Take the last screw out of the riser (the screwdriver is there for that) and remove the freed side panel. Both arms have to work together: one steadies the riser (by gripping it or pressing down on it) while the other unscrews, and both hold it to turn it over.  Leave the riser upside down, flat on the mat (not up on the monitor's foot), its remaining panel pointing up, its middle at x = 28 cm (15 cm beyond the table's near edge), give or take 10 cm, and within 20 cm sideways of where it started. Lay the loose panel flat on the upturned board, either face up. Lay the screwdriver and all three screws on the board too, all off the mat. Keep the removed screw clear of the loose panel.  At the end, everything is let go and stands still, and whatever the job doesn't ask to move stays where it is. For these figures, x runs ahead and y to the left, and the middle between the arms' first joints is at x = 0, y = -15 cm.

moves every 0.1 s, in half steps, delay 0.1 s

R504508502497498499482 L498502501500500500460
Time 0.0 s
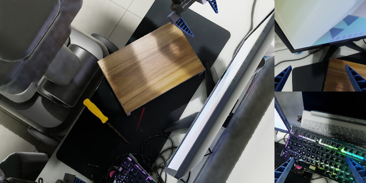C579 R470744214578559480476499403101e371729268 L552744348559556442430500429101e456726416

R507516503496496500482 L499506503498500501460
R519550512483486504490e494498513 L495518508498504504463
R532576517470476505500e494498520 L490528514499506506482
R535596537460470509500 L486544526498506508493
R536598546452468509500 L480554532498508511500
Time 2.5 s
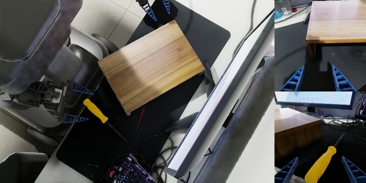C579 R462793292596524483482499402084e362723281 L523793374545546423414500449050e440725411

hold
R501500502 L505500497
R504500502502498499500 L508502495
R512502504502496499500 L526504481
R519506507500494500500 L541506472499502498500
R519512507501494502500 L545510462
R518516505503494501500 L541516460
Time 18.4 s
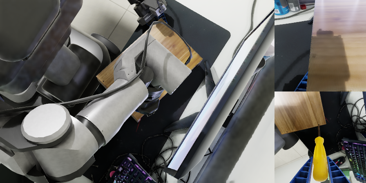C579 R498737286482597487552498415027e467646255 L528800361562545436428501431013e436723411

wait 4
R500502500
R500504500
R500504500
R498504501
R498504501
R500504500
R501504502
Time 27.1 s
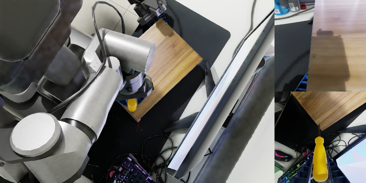C579 R498739286506597478598498521027e464644250 L528800361562545436428501431013e436723411

R502500499500482500490
R500500500500482500490
R500500500500482500490
R499500498500482500490e496510486
R501502497500482500490e496510483
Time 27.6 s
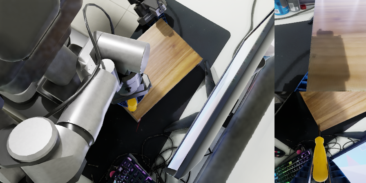C579 R498738286510597479593498536027e463644249 L528800361562545436428501431013e436723411

R502504499500482500490
R500504500500482500490
R499504498500482500490
R499504498500482500490
R499502498500482500490
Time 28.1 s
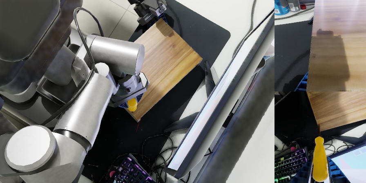C579 R498739286513597481586498551027e462645246 L528800361562545436428501431013e436723411

R499502498500482500490
R499502498500482500490
R500502500500482500490
R500502500500482500490
R499500498500482500490
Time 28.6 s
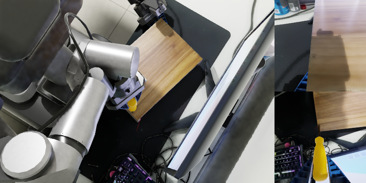C579 R498738286517597484576498565027e461645244 L528800361562545436428501431013e436723411

R499500498500482500490
R500500500500490500490
R502500499e500510493
R502502499e500510493
hold
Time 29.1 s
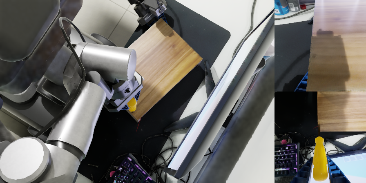C579 R498738286518597485570498571027e460646242 L528800361562545436428501431013e436723411

R500500500
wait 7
R500498500
R500496500
R500492500500518500490
R500490500500534500490
R504490502499552498490
R504494502499566498490
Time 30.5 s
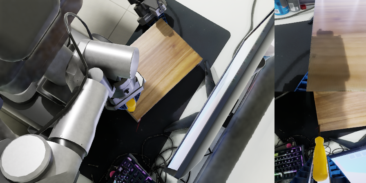C579 R497737286512597481589498545027e462646245 L528800361562545436428501431013e436723411

R506496501500572500490
R504496500498574501490
R504496500498574501490
R506498501499574498490
R504498500499574498490
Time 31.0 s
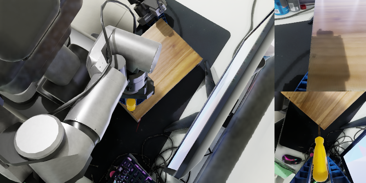C579 R497737286496597478597498476027e466647252 L528800361562545436428501431013e436723411

R503498498500572500490
R503498498500574500490
R502498499498574501490
R502500499498572501490
R502500499500570500490
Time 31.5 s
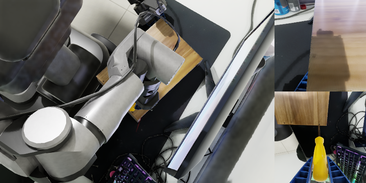C579 R497737286484597484564498423027e467648254 L528800361562545436428501431013e436723411

R501502497500550500490
R502504496500532500490
R502504499500518500490
Re499490506
Re499488506
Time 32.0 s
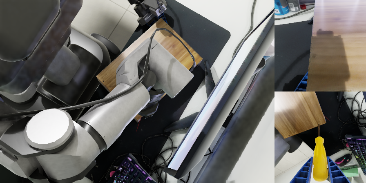C579 R497738286479597490540499408027e468649253 L528800361562545436428501431013e436723411

R503496498
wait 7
R501500502
hold
hold
hold
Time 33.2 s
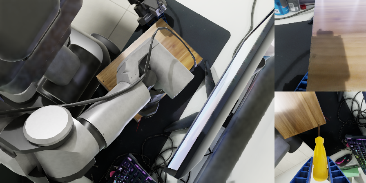C579 R497738286480597489540498408027e468648254 L528800361562545436428501431013e436723411

hold
R498500501
R499504503
R499506503
R500510500
R499510498500492500490
R499510498500484500490
R499508498500480500490
R497504499500480500490
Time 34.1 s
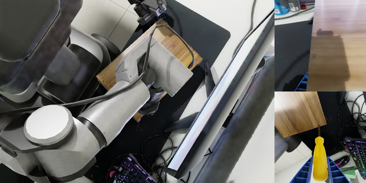C579 R498738286481597488548498412027e468648255 L528800361562545436428501431013e436723411

R497502499498482501490
R498500501498482501490
R498502501500480500490
R497502499500480500490
R497502499500482500490
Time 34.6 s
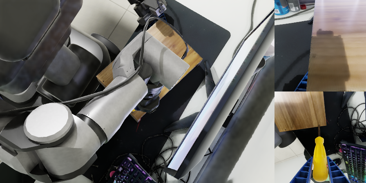C579 R498738286484597484563498422027e468647255 L528800361562545436428501431013e436723411

R500502500500482500490
R500502500500482500490
R500506500500482500490
R500506500500482500490
R498506501500482500490
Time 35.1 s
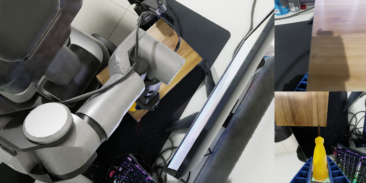C579 R498738286487597481576498435027e468647255 L528800361562545436428501431013e436723411

R498504501500480500490
R498502501500480500490
R498502501501490502490
hold
hold
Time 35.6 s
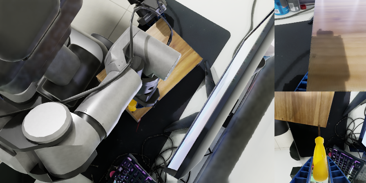C579 R498738286489597480583498444027e468647255 L528800361562545436428501431013e436723411

hold
R500500500
hold
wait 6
R500500500500492500490
R500500500500484500490
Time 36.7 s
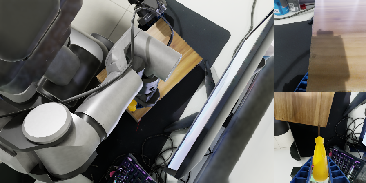C579 R498738286489597480584499445027e468647255 L528800361562545436428501431013e436723411

R500500500499482498490
R500500500499482498490
R502500499500482500490
R502500499500484500490
R502500499500484500490
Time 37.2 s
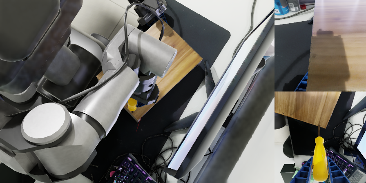C579 R498738286492597478591499460027e467646255 L528800361562545436428501431013e436723411

R502500499499482498490
R500500500499482498490
R502500499500482500490
R502500499500482500490
R502500499500484500490
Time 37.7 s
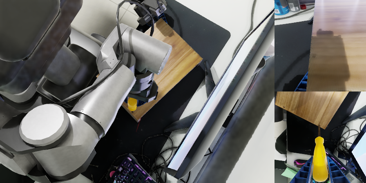C579 R498738286496597477597499475027e467646254 L528800361562545436428501431013e436723411

R500500500499482498490
R500500500501482497490
R502500499502482499490
R502500499500484500490
R502500499500490500490
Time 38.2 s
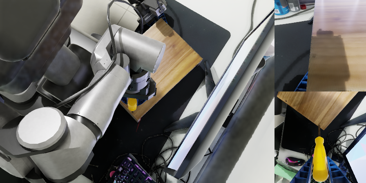C579 R498738286499597477600498491027e466645253 L528800361562545436428501431013e436723411

hold
hold
hold
R500500500
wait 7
R500500500500492500490
R500500500500484500490
R500500500500482500490
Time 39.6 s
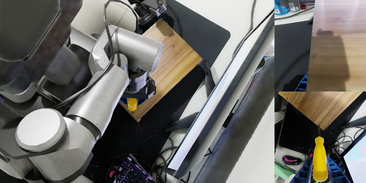C579 R498738286501597477600498499027e466645253 L528800361562545436428501431013e436723411

R500500500500482500490
R500500500500480500490
R500500500500480500490
R499500498500482500490
R499500498500482500490
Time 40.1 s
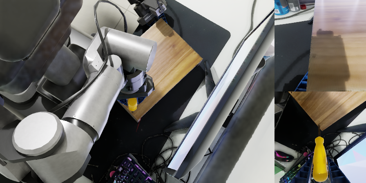C579 R498738286506597478599498516027e465645251 L528800361562545436428501431013e436723411

R500500500500482500490
R500500500500482500490
R500500500501482502490
R498500501501482502490
R498502501500482500490
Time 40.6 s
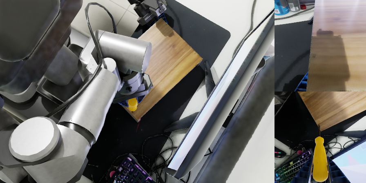C579 R498738286509597479595498533027e464645249 L528800361562545436428501431013e436723411

R498502501500482500490
R500502500500482500490
R500502500500480500490
R498502501500488500490
R498500501
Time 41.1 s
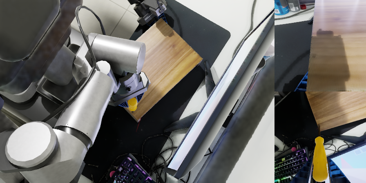C579 R498738286512597480588498547027e463644248 L528800361562545436428501431013e436723411

hold
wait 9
R500498500
R502496499500502500490
R501494497500520500490
R501490497499536498490
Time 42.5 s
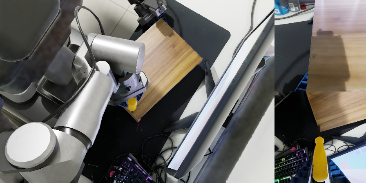C579 R497738286510598480591499541027e463644248 L528800361562545436428501431013e436723411

R506492498499554498490
R506494498499568498490
R505496497497572499490
R505496497497574499490
R505498497499576498490
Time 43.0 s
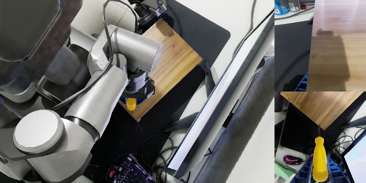C579 R497737286497597478598499480027e466645253 L528800361562545436428501431013e436723411

R504498495499574498490
R504498495497568499490
R502500496498564501490
R502502496500542500490
R503504493499522498490
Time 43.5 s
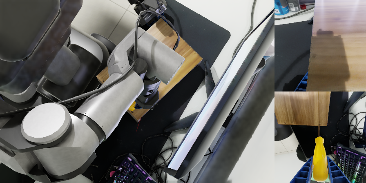C579 R497737286485597483571499430027e467646255 L528800361562545436428501431013e436723411

R502504496499510498490
R502502496
hold
R502498496
R502498496
R502498496
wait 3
R500502500
R500506500
R500508500
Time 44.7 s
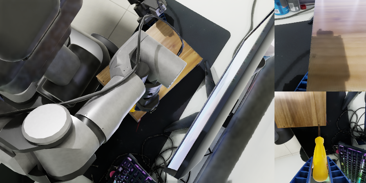C579 R498738285485597483568498426027e467647255 L528800361562545436428501431013e436723411

R499510503
R500508500
R500506500
R500504500
R500502500
R498500501
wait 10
R500500500
hold
R502500499
R501500497
R499500498
hold
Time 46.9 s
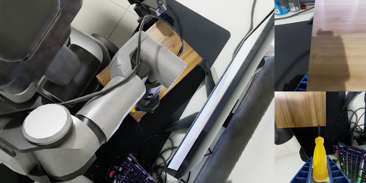C579 R498738285485597483568498427027e467647255 L528800361562545436428501431013e436723411

R497500499
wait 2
R498500501
R499498503
hold
R502500503
R504502502
